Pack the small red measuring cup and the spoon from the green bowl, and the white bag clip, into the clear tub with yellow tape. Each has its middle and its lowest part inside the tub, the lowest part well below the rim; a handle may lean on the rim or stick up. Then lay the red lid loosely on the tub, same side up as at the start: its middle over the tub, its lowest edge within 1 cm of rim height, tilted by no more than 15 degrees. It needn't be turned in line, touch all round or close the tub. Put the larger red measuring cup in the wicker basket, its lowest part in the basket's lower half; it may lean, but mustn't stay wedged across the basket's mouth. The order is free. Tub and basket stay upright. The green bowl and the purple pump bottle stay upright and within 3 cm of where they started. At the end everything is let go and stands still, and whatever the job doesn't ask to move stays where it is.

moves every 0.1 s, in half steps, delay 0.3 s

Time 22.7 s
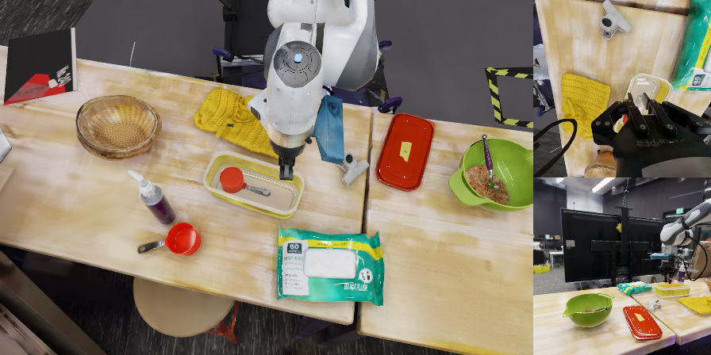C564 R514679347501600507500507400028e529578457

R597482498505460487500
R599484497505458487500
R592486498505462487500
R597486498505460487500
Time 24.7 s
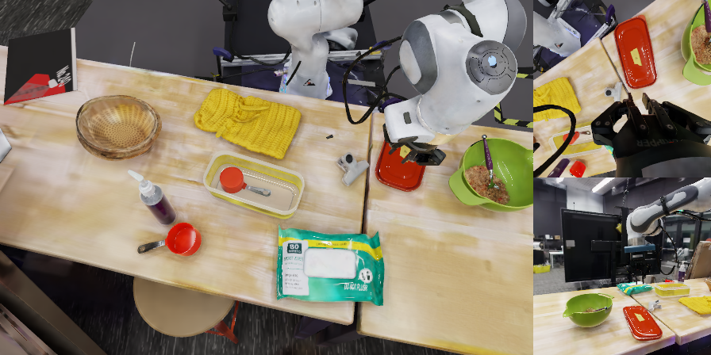C564 R577671352500598522581513442033e536579448

R599510490509462487500
R602512492511462488500
R607512492512460486500
R601514491511462488500
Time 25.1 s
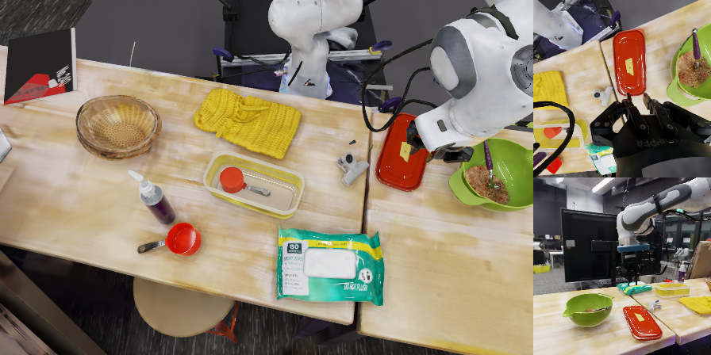C564 R590671353499597524590512459033e539580442

R605516491511460488500
R607518492511458488500
R599516490511462488500
R601518489510460490500
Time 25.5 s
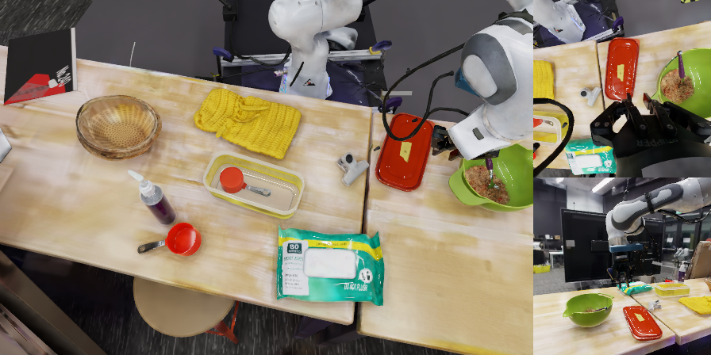C564 R603671353497596527597510476033e543583435

R601520489510458490500
R595520488509460491500
R592522486507462492500
R583520486507466492500
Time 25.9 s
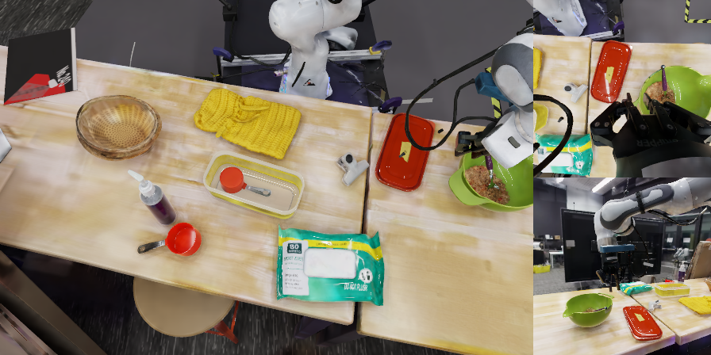C564 R616672355496595530600506495033e548586429

R574520485506468494500
R565518485506472494500
R553518486505478496500
R544516485505480496500
